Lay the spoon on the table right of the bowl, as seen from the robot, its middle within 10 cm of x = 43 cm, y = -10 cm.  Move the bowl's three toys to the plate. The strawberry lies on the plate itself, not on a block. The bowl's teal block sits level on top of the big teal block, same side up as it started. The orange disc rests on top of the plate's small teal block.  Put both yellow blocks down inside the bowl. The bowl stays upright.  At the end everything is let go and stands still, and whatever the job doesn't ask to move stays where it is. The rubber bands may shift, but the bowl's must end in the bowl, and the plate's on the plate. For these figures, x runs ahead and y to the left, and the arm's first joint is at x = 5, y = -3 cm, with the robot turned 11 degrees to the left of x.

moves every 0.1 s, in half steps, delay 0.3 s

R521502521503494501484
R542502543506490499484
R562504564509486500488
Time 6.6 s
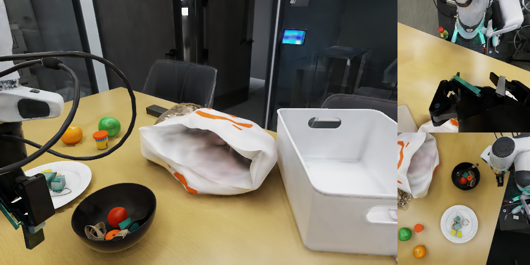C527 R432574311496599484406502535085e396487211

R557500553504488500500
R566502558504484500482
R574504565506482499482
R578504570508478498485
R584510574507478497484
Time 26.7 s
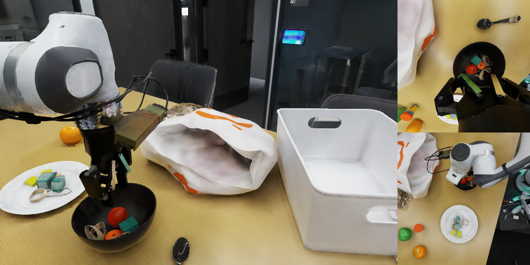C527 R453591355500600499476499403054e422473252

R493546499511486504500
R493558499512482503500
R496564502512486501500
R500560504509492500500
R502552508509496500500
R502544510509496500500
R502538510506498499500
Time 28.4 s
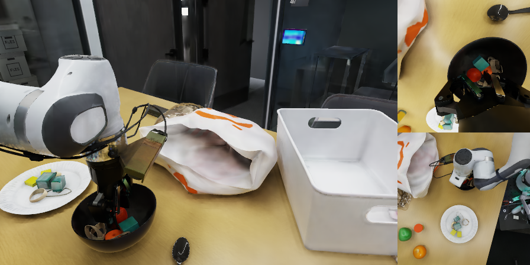C527 R452606355498600502483502401054e422474261

R498508501
R498506501
hold
hold
hold
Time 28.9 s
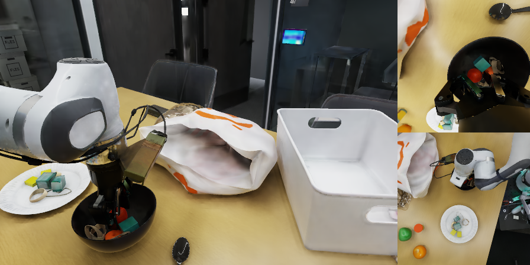C527 R452607355499600505484504401054e422474261

hold
R500498500498500501460
R500498500498500501460
R500498500498500501460
R502498499498500501460
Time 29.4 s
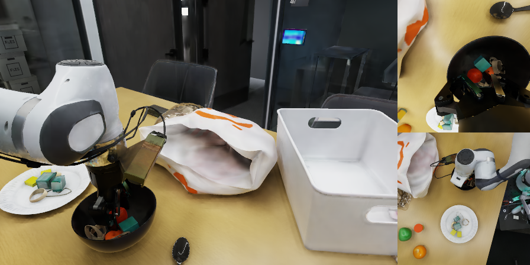C527 R452607355499600505484505401052e423474261

R502498499498500501460
R502498499498500501460
hold
hold
hold
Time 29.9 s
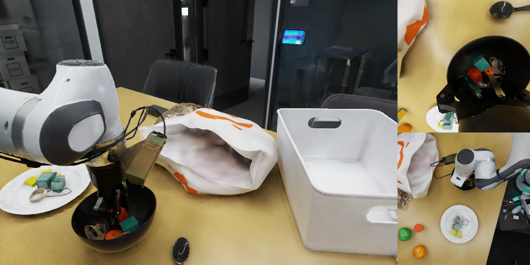C527 R452607355498600506484505401042e423474261

hold
R500484500
R499472498
R499442498
R497414495
R497394493
R498384490
R501414488502502495490
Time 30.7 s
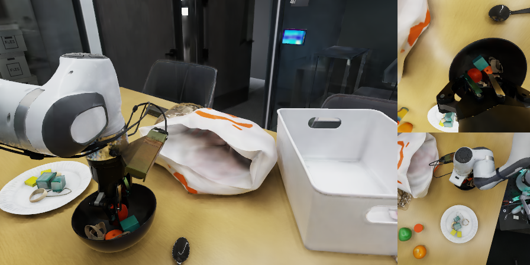C527 R452604355497600504484503401042e423474259

R505448487501504493490
R509478485498504492490
R509496487498506492490
R510500489498506490490
R511502491498506490490
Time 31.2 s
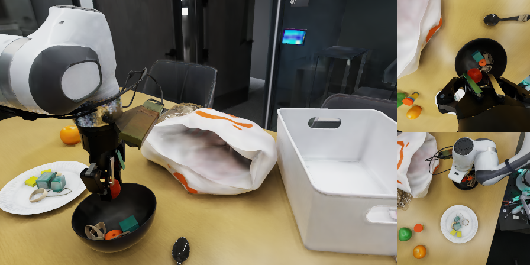C527 R451588356494600506486505401042e423474248

R507502490498504492490
R503502492
R500502496
hold
hold
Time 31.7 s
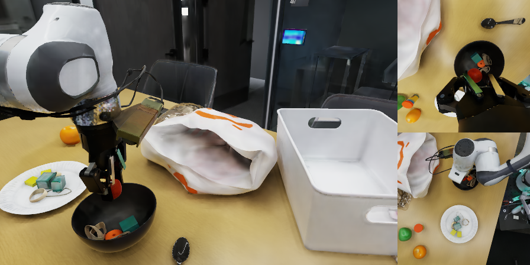C527 R452588355498600504484504401042e423474247

hold
hold
hold
hold
hold
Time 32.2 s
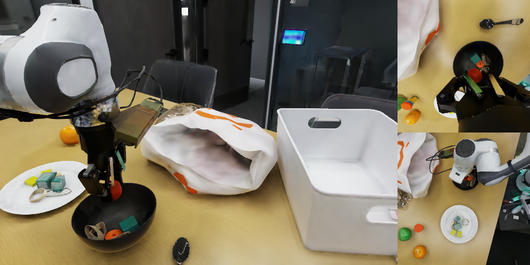C527 R452588354499600504484504401042e422474247

hold
R473500513
R444500521
R417500529
R430500525
R425500528
R423500529
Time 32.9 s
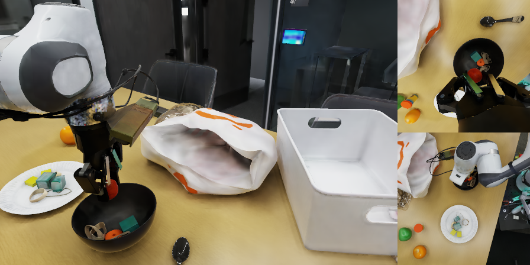C527 R447588355500600504484504401042e422474247

R409500533
R427502527501502506490
R421504530501502506490
R418506533499502507490
R406506539499504507490
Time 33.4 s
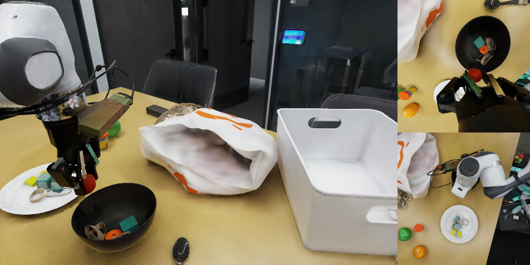C527 R434587359501600505485505401042e420473248

R424506535498502505490
R421504539
R418504542498502505490
R405502548498504505490
R424504541498504505490
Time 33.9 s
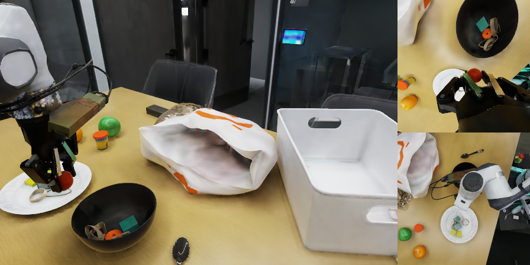C527 R422587362501600505485505401042e419473249

R421504543498502505490
R414504544498502505490
R403504547498502505490
R420504541498502505490
R415506541496502506490
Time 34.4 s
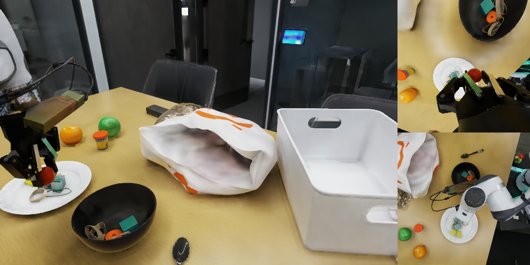C527 R409586367501600506485506401042e417473254

R414506542496502506490
R412506543496504506490
R414512542496502506490
R417520540496502506490
R431530536496502506490
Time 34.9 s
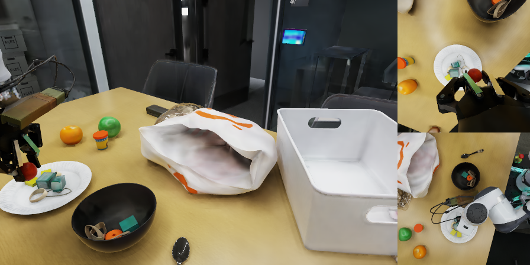C527 R397586371501600506485506401042e415473259

R439536535496502506490
R449550532498502505490
R455560532498504505490
R462568528498504505490
R471568522498502505490
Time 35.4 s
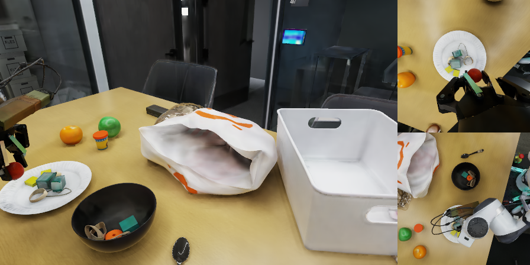C527 R386589375500600507485507401042e412474266

R476562520498502505490
R479554516498502505490
R481544511498502505490
R482538508498502505490
R484532508498502505490
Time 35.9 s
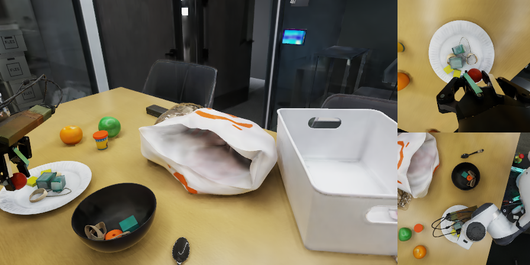C527 R383599378500600507485507401042e409475274

R483530506498502505490
R486528502495504504490
R488528497494504505490
R488524497495504504490
R487518500495502504490
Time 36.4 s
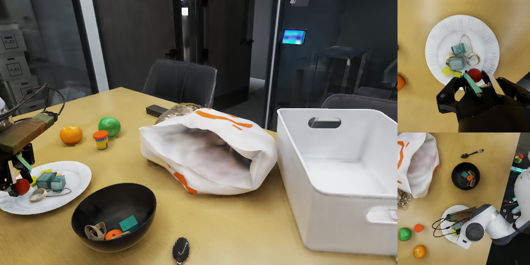C527 R383604379500600507485507401042e408476278

R487514501
R487512501
R487512501
R487512501
R488510503
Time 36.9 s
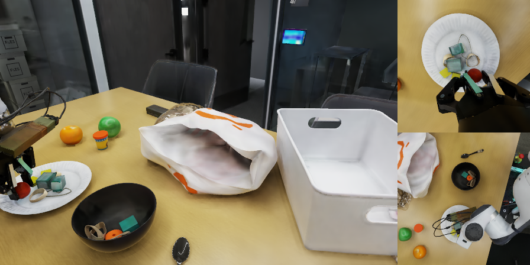C527 R383606378500600506485506401042e408477279

R489506505
R492502506
R494500505
R498502505
R500502504
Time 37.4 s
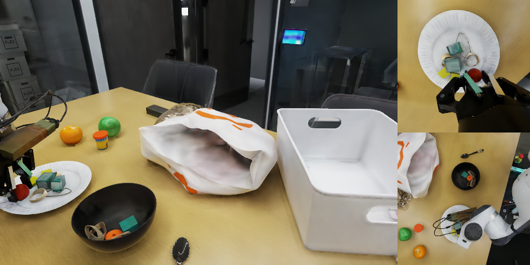C527 R382607378499600505483504402042e407477279

hold
hold
hold
hold
hold
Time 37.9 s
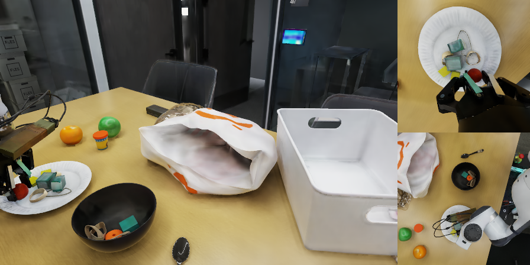C527 R381607379498600505484504401042e407477280

R502500499500500500524
R502500499500500500524
R502500499500500500524
R502498499500500500517
R503496501500500500508
R500494500
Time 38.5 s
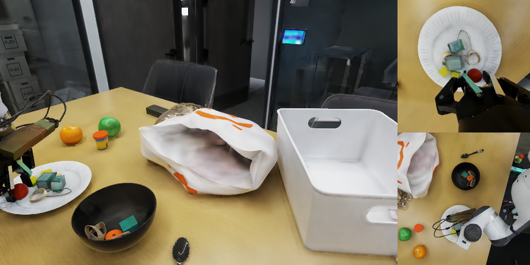C527 R381608379498600504484504401054e407477280

R500494500
R499496498
R501496497
R500496496
R500498496
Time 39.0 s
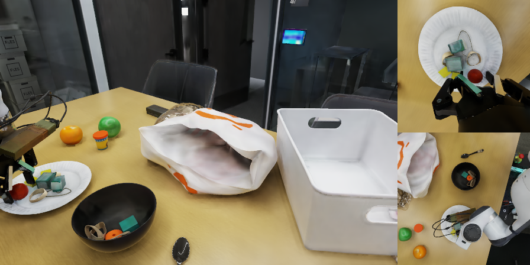C527 R381607379498600505484504401066e407477280

R500496496
R500476496
R500454496
R503426492500508500500
R505406487497516499500
R514410483497526499500
R519422480497534499500
R529444478497538497500
R538460478497538497500
R549472477496542495500
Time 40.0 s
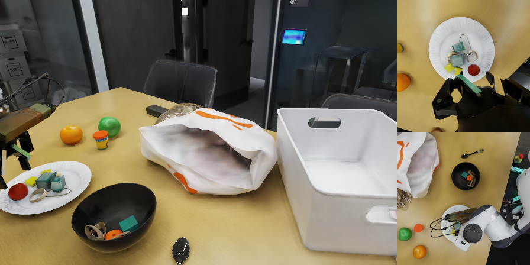C527 R382594379498600505477505403066e409475273

R559478475496546495500
R570486470496552495500
R575490468497554493500
R578494464497558493500
R579496461498558492500
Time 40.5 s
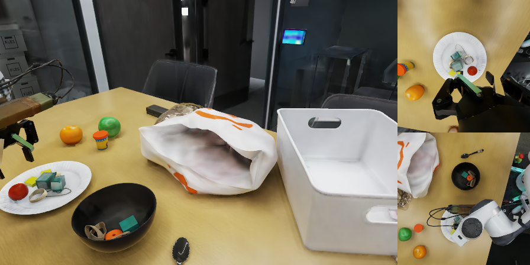C527 R388588377498600504455502411066e412474267

R579496461498560490500
R581496461498560490500
R579494461498560490494
R578494464498560490494
R578494464499560489494
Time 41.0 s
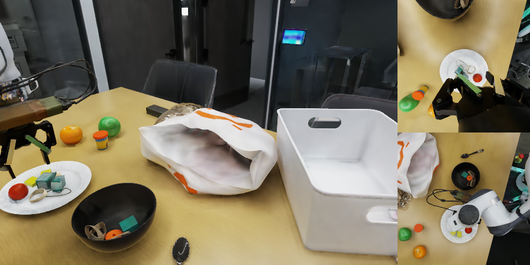C527 R398587374498600503430501429066e414473263

R576496463499560487500
R576496463499560487500
R576498463497560488500
R576498463498560490500
R576500463499560487500
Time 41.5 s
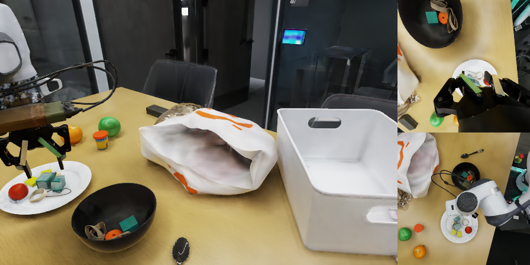C527 R411586370501600502408502460059e415473259

R576500463499560487494
R576502463499560487494
R576502463499560487494
R577504462499560487500
R576504460499560487500
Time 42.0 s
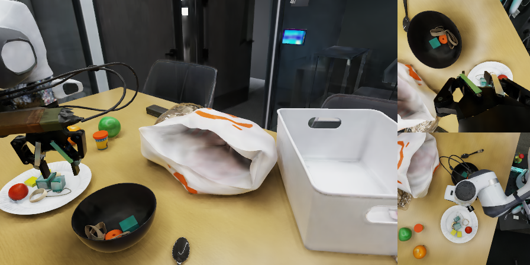C527 R421585367503600501400503491055e415473256

R576504460499560487500
R576504460499560487500
R576504460499560487500
R578506460499558487495
R580506459500558487495
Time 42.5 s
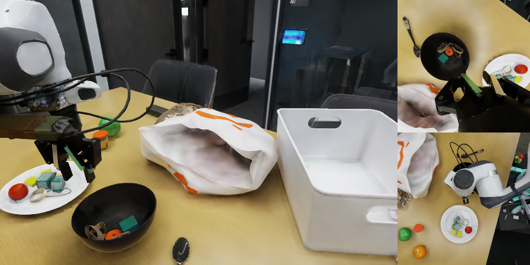C527 R433586363505600500403505526051e415473254

R582506458500560487500
R583506460500560487500
R562504467501544488500
R558506469499538489500
R553508471499536489500
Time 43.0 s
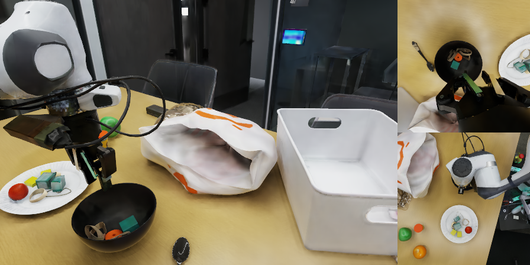C527 R445587359507600498418507557046e415473253

R554508473501534488500
R548508476499528489500
R543512478499524489500
R537514481499522489500
R534516482499520489500
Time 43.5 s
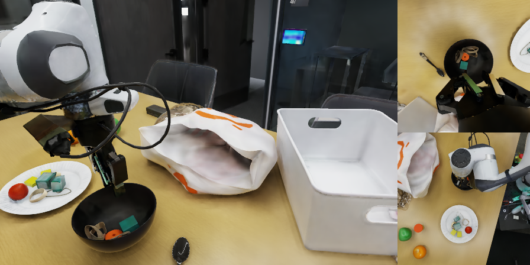C527 R454587355508600497433507573046e415473252

R533518485501518488500
R534518487502516490500
R530520488500514491500
R528522489500514491500
R523518492500512491500
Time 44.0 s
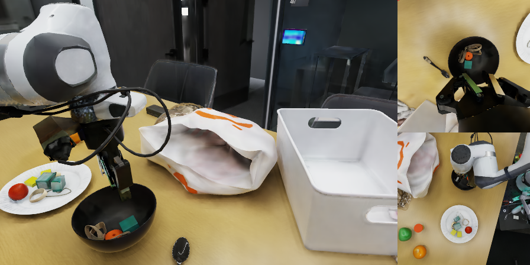C527 R457588353509600497441508580046e415473252

R519516493499510489500
R519514493499506489500
R518512496499506489500
R518512496498506492500
R517512494498506492500
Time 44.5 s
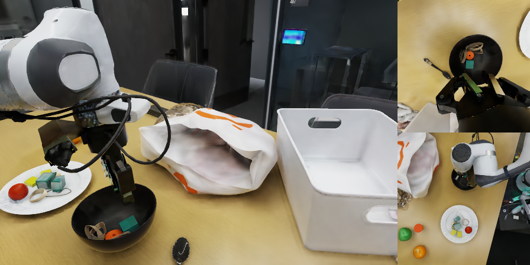C527 R459589352509600497444508583046e415473253

R514510496499504494500
R508508498
R502504499
hold
hold
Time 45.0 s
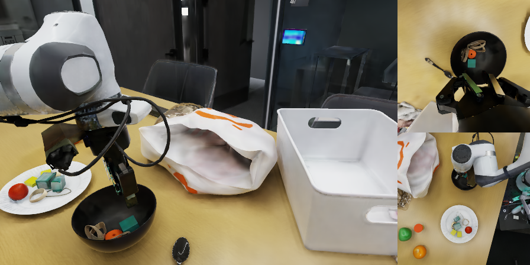C527 R461591352512599496447510584046e415473253

hold
hold
hold
R503524501502500499505
R504544500505500497505
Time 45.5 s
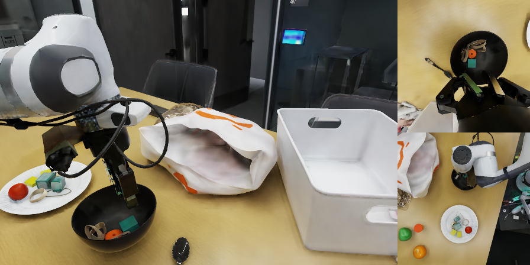C527 R461591352513599496447510584046e415473254

R506556499
R505560496
R503552497502500499500
R504544498
R504534498
R504528498502500499500
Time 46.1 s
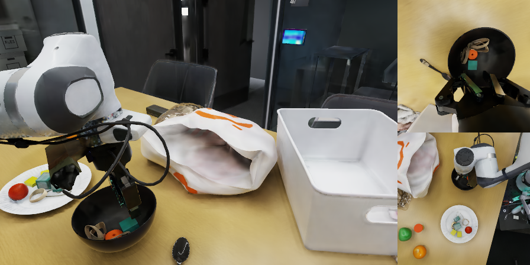C527 R462598352514599499447509584051e416473256

R504524498
R504522498
R502520495
R501520493
R501514493
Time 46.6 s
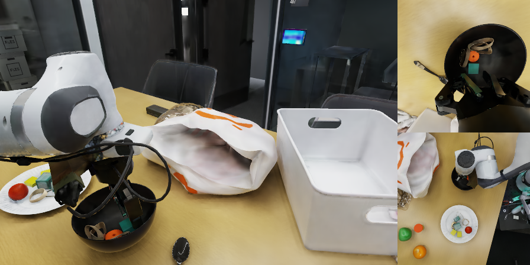C527 R462604351514599500446508584051e417473260

R502510495
R503506497
R504502498
R504502498
R504502500
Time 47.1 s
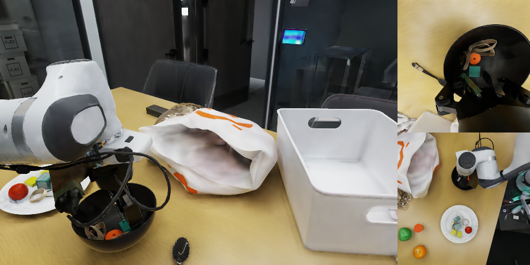C527 R461607351514599500446508584051e418473261

R504502498
hold
hold
hold
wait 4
R498500501499500503460
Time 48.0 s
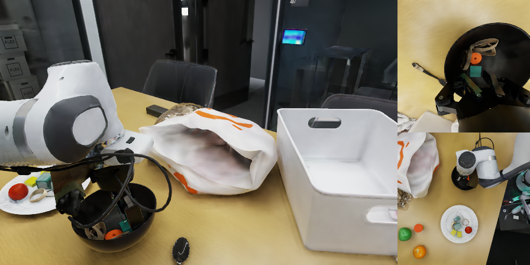C527 R462607350515599500447508584051e418473261

R498500501499500503460
R498500501499500503460
R497500503499500503462
R497498503499498503470
R497498503499498503470
R497498503498498501470
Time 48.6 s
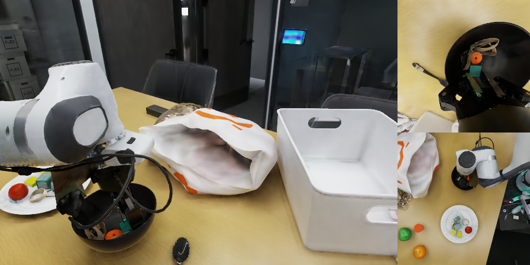C527 R462607350514599500447508584030e418473261

hold
hold
hold
hold
R499486498
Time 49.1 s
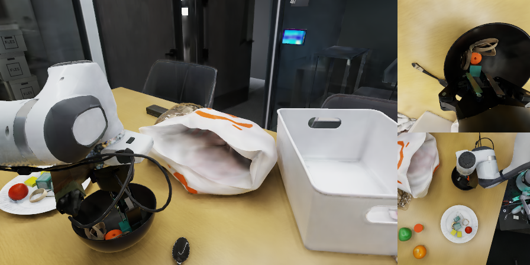C527 R462607350514599500447508584030e418473261

R497472499
R496440502
R494414501
R492392502
R488382499
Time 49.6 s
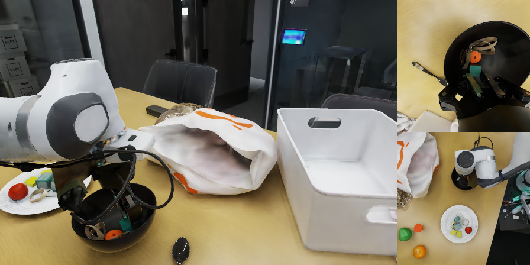C527 R462606351514599499446508584030e418473261

R489412494
R490444492
R493476490
R495494489
R496498491
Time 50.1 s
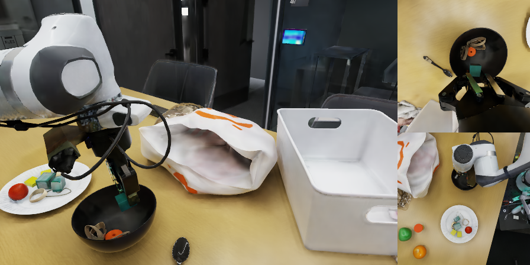C527 R462590353514599499446508584030e415473253

R496498491
R497498493
R497498493
R499498494
R501498493
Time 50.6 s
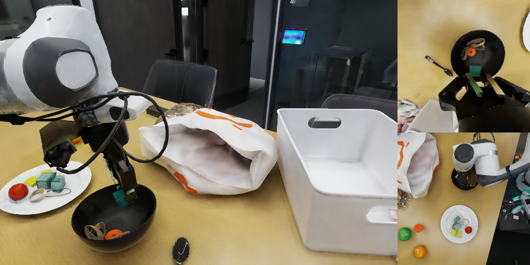C527 R461588352514599499446508584030e415473251

R502498495
R503498497
hold
hold
hold
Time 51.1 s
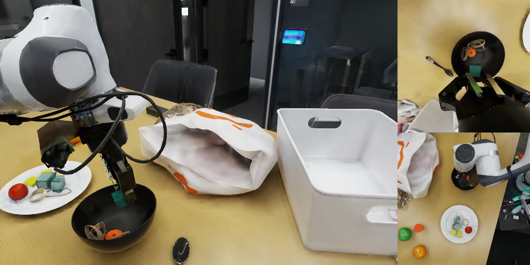C527 R461588352514599499446508584030e414473250

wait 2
R475502518501506502490
R449500532503512503490
R429500546503516503490
R418500555502520504490
R414500562503522505490
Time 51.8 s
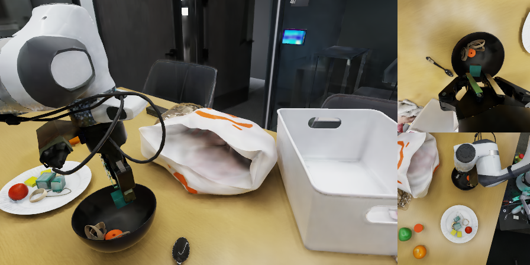C527 R460588352514599500447508584030e414473250

R416500563501524506490
R420502565501526506490
R420502565499528507490
R421502567499528507490
R419502568499528507490
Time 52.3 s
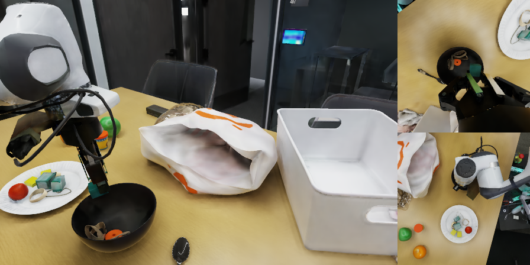C527 R445587360511599501457504590030e412473252

R417502569499528507490
R416504567499528507490
R415504568497528508490
R415504568497528508490
R416502567497528508490
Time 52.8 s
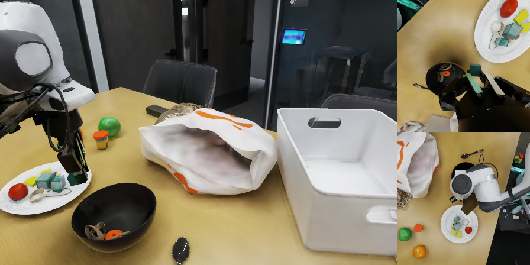C527 R430587369508600502471501596030e412473259

R415504568496528506490
R413504569496528506490
R415504568496526506490
R417508569499524507490
R423512568499522507490
